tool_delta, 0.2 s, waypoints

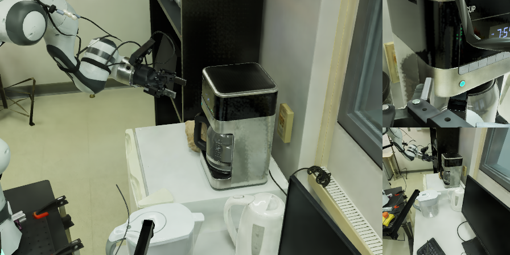R -33 713 1369, 92 18 -33, -34 0 -94, 88. Camera 1005, 0 53 85, 100 0 0

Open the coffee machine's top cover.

R502495501501500499500
